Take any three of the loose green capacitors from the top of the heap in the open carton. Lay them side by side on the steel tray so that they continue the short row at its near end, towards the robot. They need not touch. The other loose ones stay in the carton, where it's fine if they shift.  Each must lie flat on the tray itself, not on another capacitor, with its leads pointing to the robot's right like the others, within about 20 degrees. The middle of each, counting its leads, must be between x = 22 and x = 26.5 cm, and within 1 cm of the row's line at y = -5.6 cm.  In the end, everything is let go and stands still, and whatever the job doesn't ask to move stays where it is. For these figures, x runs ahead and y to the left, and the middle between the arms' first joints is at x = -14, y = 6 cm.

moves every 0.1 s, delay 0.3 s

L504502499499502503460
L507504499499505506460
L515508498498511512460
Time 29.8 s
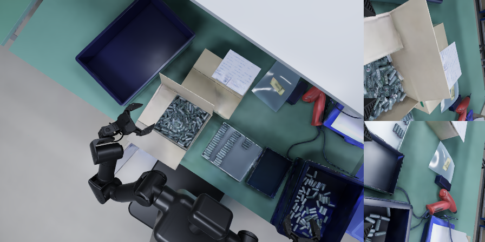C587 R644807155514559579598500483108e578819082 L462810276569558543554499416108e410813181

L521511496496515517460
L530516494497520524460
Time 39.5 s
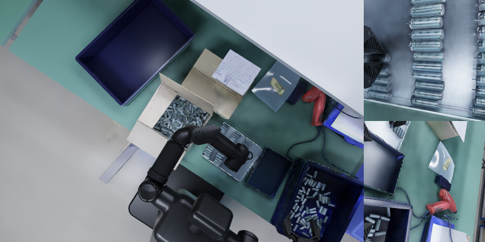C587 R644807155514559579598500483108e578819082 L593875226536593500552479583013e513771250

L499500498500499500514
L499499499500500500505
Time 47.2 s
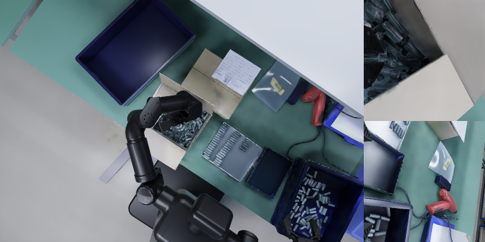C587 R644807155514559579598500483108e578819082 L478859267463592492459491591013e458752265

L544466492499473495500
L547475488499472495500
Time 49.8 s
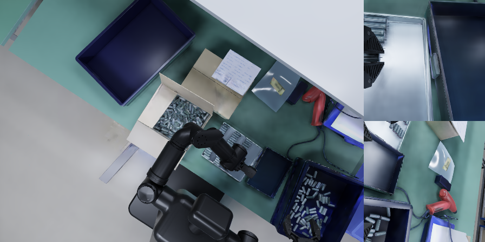C587 R644807155514559579598500483108e578819082 L592870219542589517450538422013e513761250

hold
hold
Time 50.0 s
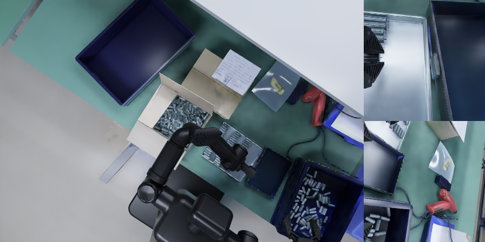C587 R644807155514559579598500483108e578819082 L592871219542589517451538422013e512764251

hold
hold
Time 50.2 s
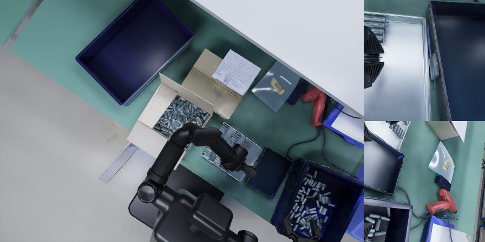C587 R644807155514559579598500483108e578819082 L593871219542589517451538422013e512764251

hold
L501503502
L501507503
L500509503
L499509502e495519503
L500507500e493521503
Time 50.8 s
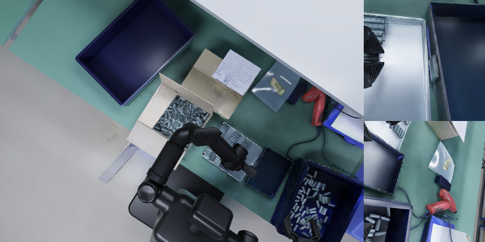C587 R644807155514559579598500483108e578819082 L593871220542589517451538421013e512764251

L499505497
L500502497
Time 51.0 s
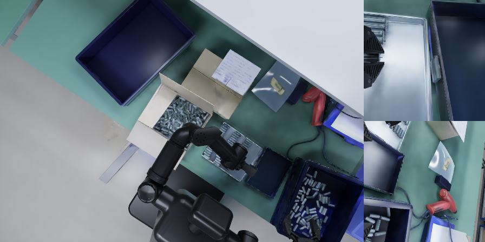C587 R644807155514559579598500483108e578819082 L593873221542589517451539422013e512766251

hold
Le496512501
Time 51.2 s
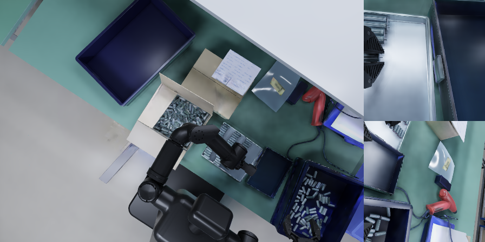C587 R644807155514559579598500483108e578819082 L593875221542589517451538422013e511770252

Le495515502
L499501496498500501514
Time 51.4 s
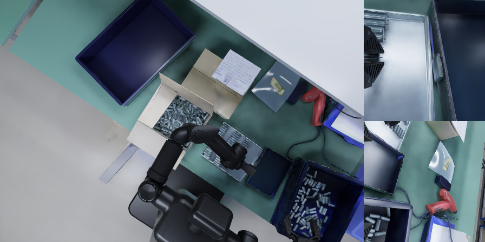C587 R644807155514559579598500483108e578819082 L593875220542589517451538421013e511771252

L500500498499500500505
L500498501
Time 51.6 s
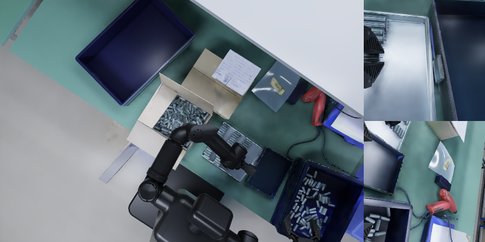C587 R644807155514559579598500483108e578819082 L593875221542589517451538422013e510773252

L499496501
L500492501e495509502
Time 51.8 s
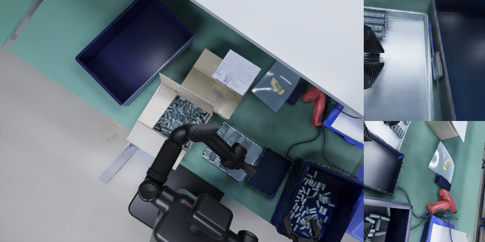C587 R644807155514559579598500483108e578819082 L593875220542590516451537421017e510774252

L500489502e494510503
L500493499
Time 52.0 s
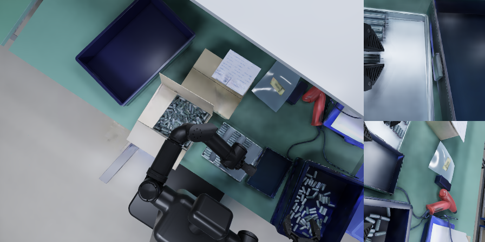C587 R644807155514559579598500483108e578819082 L593875220542589516451537421019e509774252

L500497498
hold
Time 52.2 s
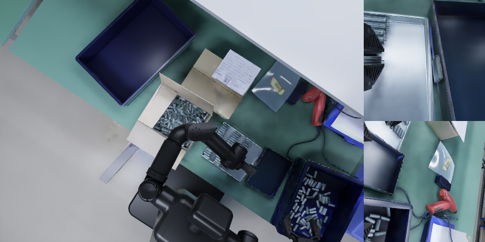C587 R644807155514559579598500483108e578819082 L593873221542589517451538421018e509774253

hold
hold
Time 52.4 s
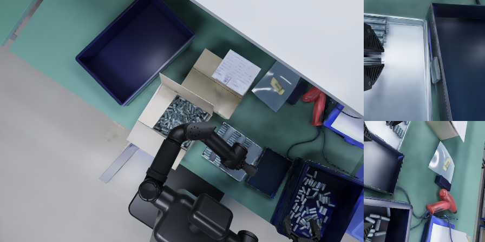C587 R644807155514559579598500483108e578819082 L593872220542589516451537421018e508775253

hold
hold
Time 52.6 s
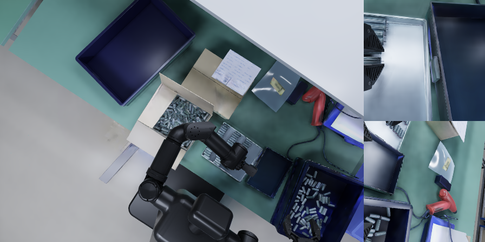C587 R644807155514559579598500483108e578819082 L593872220542589516451537421018e508775253

hold
hold
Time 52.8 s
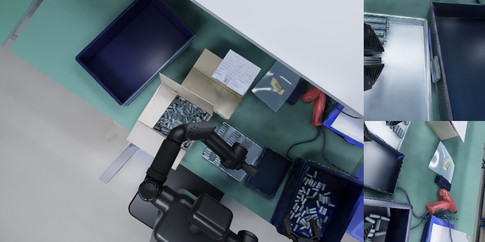C587 R644807155514559579598500483108e578819082 L593872220542589516451537421018e508775253

hold
L496497502500500501500
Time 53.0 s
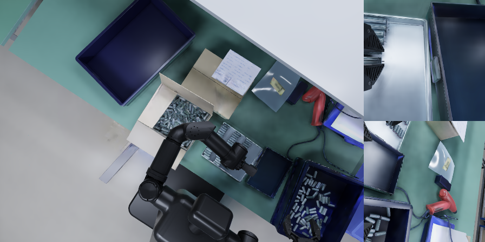C587 R644807155514559579598500483108e578819082 L593872220542589516451537421018e508776253

L492493503499500502500
L484482506499500504500
L477474508498500505500
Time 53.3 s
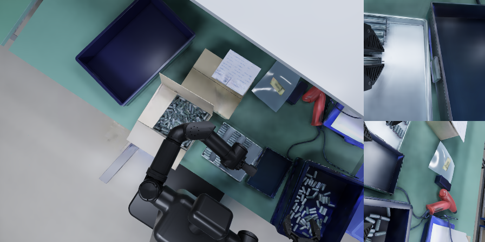C587 R644807155514559579598500483108e578819082 L592872220541590516451537421018e507776253

L468466514497500507500e477479515
L460463519496499509500e472473516
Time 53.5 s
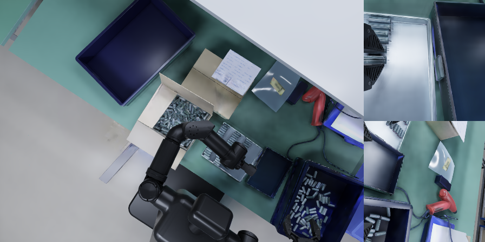C587 R644807155514559579598500483108e578819082 L590870221539591515450535421018e506774254

L457461521495499510500
L455461524496499511500
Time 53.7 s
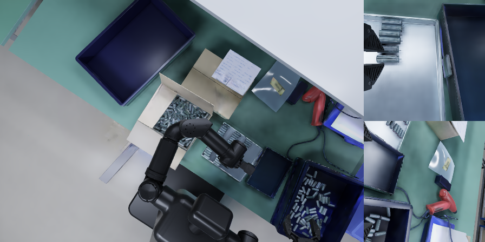C587 R644807155514559579598500483108e578819082 L583864223534593513448530420018e503770257

L453466526496498511500
L451470526495498511500e464461505
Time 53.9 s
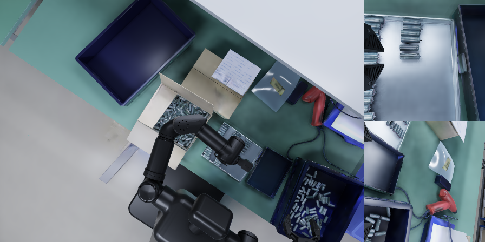C587 R644807155514559579598500483108e578819082 L574857226527596509447523418018e497764260

L448476528495498511500e461461503
L446480532496498511500
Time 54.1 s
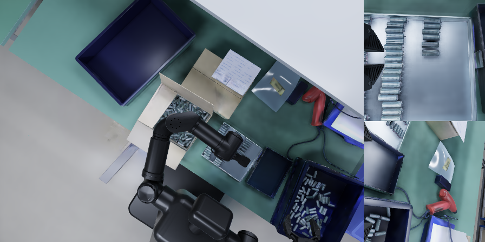C587 R644807155514559579598500483108e578819082 L564850231518598506446515417018e490757262

L444484529495497512500
L444485527494496512500
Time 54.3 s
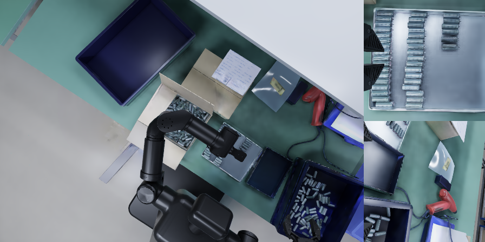C587 R644807155514559579598500483108e578819082 L553844235509600501446506416018e483750264

L442489526494496512500e462477494
L441492525494496512500e463479492
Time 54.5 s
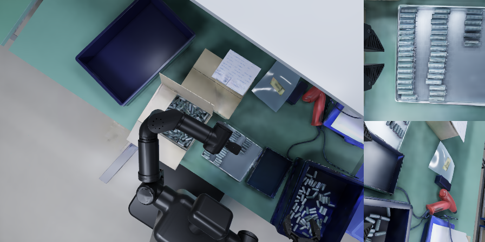C587 R644807155514559579598500483108e578819082 L542841241501600497447498415018e474745264

L438498524494496512500
L438503522493495512500
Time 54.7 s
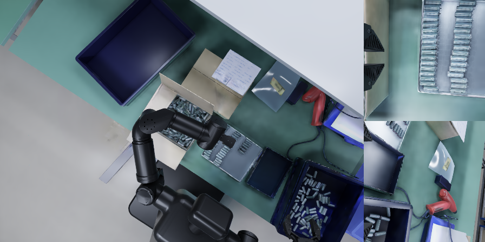C587 R644807155514559579598500483108e578819082 L530838247492599492450489414018e466741263

L437511519492494512500
L439517519493494512500
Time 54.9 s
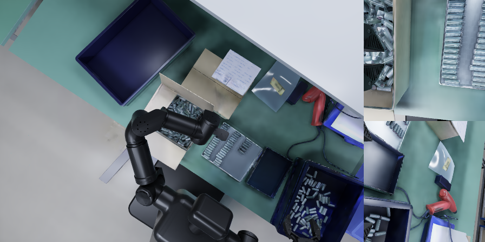C587 R644807155514559579598500483108e578819082 L518836252484598487453481414018e459738262

L442525514493494512500
L445531510493494511500
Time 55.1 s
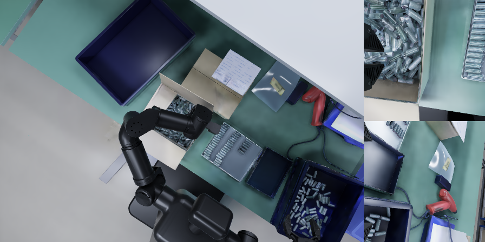C587 R644807155514559579598500483108e578819082 L505837256476595481458472414018e452737261

L454535503495495508500
L463535497496497505500
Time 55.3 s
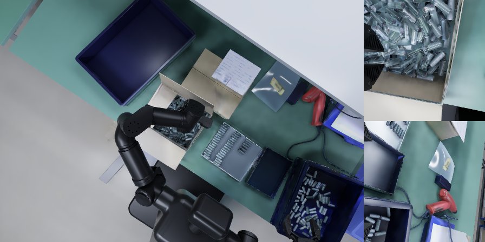C587 R644807155514559579598500483108e578819082 L493841259469592475463465414018e448739260

L475530494498499503500
L482525493
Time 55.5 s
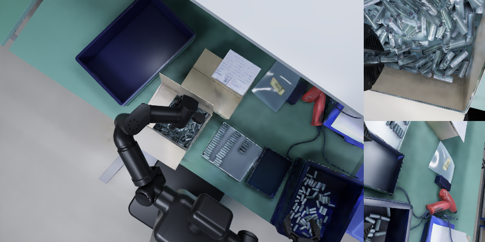C587 R644807155514559579598500483108e578819082 L483848261464588470469459414018e446741260

L490516495e494513501
L493510496e495510500
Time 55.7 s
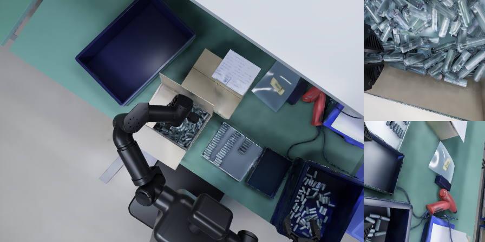C587 R644807155514559579598500483108e578819082 L476855260462587468472456415018e444745261

L498504498
hold
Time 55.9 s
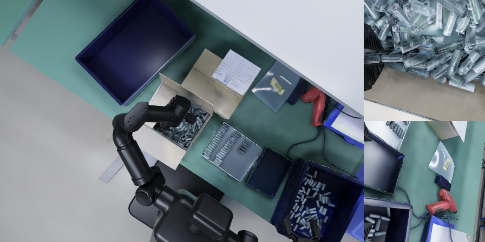C587 R644807155514559579598500483108e578819082 L473859259461586468472456415018e443747261

hold
hold
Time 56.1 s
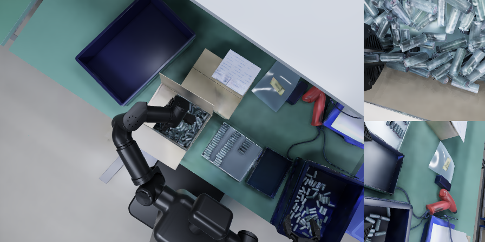C587 R644807155514559579598500483108e578819082 L472860258461586467473455415018e442749261

L498504500
L496508499499500500500
L495510497
L495509497
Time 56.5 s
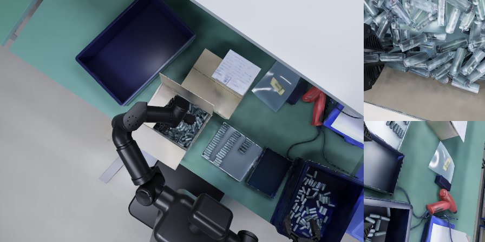C587 R644807155514559579598500483108e578819082 L472861259461586467472456415018e442749261

L496507497
L497506498
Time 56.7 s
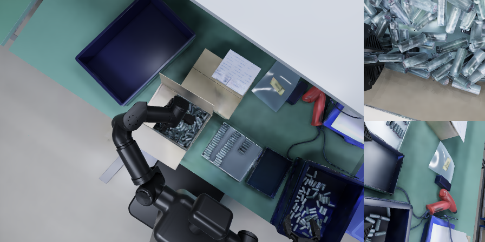C587 R644807155514559579598500483108e578819082 L472862258461586467472455415018e441750261

L497505498
L498503499
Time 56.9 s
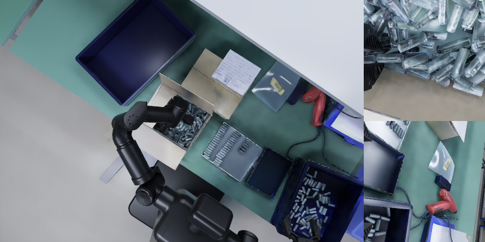C587 R644807155514559579598500483108e578819082 L471864258461586467472455415018e441751261

L499502500500499500490
L499501500500500500490
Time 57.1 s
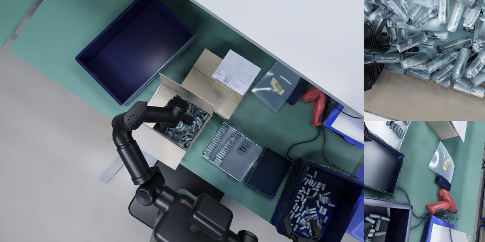C587 R644807155514559579598500483108e578819082 L470865257461586467472455415018e441752261

L500500500500500500493
hold
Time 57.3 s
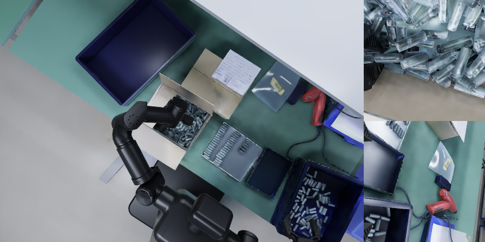C587 R644807155514559579598500483108e578819082 L470866257461586467473455415017e441752262

hold
hold
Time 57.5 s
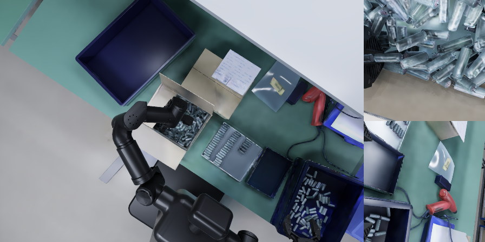C587 R644807155514559579598500483108e578819082 L470866257461586466473454415013e441752261

L500501500500500500504
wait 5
L503495502
L505490504
L512479508501500499500
L517470510
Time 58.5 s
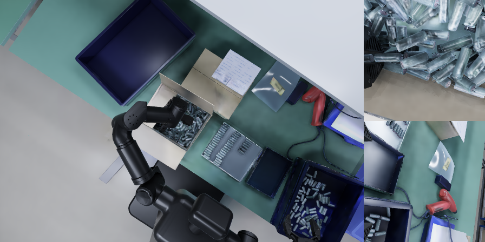C587 R644807155514559579598500483108e578819082 L470865257461586466473454415013e441752261

L528461510503502497500
L536456509505503495500
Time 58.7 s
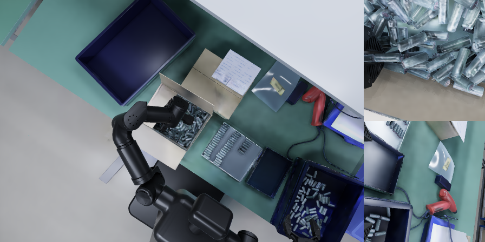C587 R644807155514559579598500483108e578819082 L471863258461586466473455415013e442750261

L547458500507503492500
L552464493508504491500
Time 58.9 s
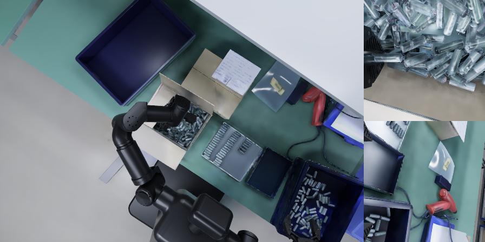C587 R644807155514559579598500483108e578819082 L475856260462587467472456415013e442747261

L557473486508505491500
L559480484509504491500
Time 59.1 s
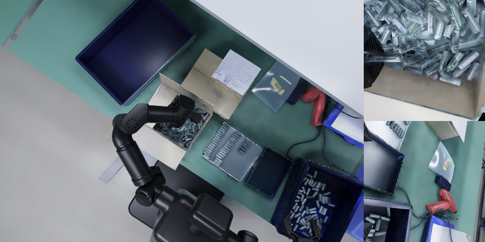C587 R644807155514559579598500483108e578819082 L483848261465589472469460414013e444743260

L560488480508504491500
L561493479507504491500
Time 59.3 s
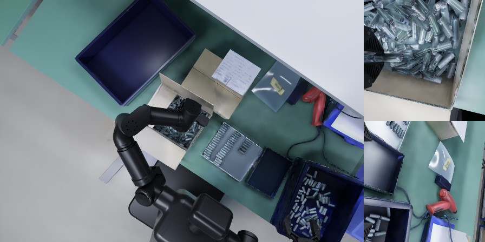C587 R644807155514559579598500483108e578819082 L494841259470593478465468412013e448740260

L560500477507504491500
L560506475507504491500
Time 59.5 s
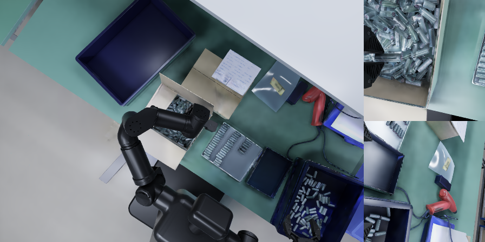C587 R644807155514559579598500483108e578819082 L506838256476596485461476411013e454739261

L558512472507503491500
L556516470506503491500e549509496
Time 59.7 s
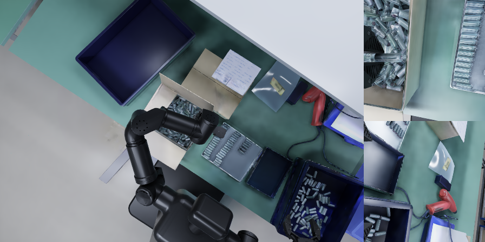C587 R644807155514559579598500483108e578819082 L519837252482598492457484411013e462741263

L554519469506502491500e547497490
L551519475508501491500
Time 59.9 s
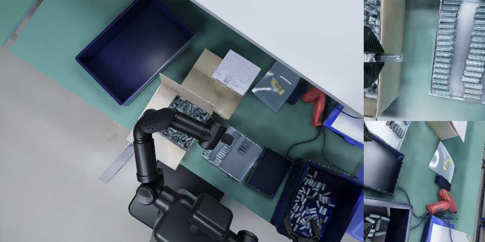C587 R644807155514559579598500483108e578819082 L531839248488599498454493411013e472745264

L548523475507502492500
L547528473506502492500e544508483
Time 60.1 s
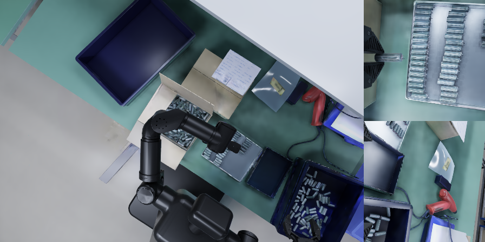C587 R644807155514559579598500483108e578819082 L543843240496600503452500412013e482747263

L544532473506501492500e542514482
L540534477507501493500
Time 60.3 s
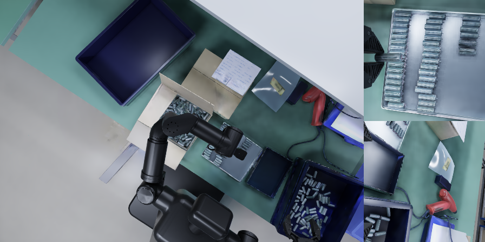C587 R644807155514559579598500483108e578819082 L554847236503600509451510413013e492747260

L533536480505501495500
L528535483504501496500
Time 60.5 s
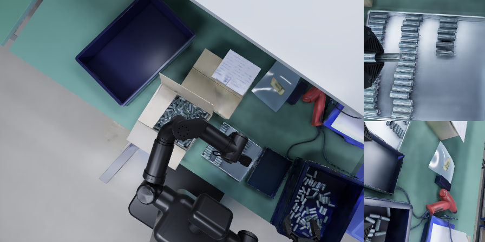C587 R644807155514559579598500483108e578819082 L564852230510598514451517414013e500750257

L520529491503500497500e515534491
L514524493501500498500e509534494
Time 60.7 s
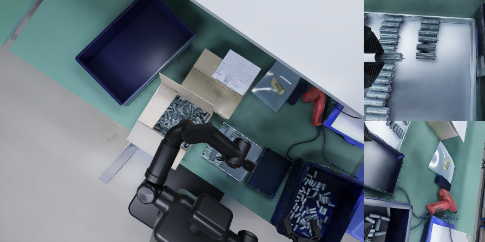C587 R644807155514559579598500483108e578819082 L573859226516597519452524416013e508754253

L509516494
L506509494
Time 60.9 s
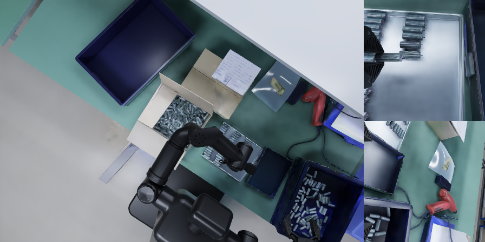C587 R644807155514559579598500483108e578819082 L579866224519596522452529417013e513759250

L503504497
L500502498e499509500
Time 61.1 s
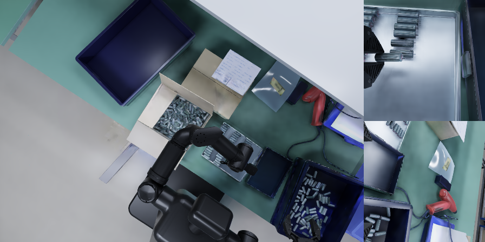C587 R644807155514559579598500483108e578819082 L581870223520595523452530417013e514765249

Le498508501
hold
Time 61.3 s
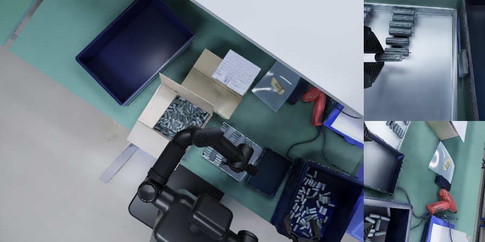C587 R644807155514559579598500483108e578819082 L582871222521595523452530417013e515767249

hold
hold
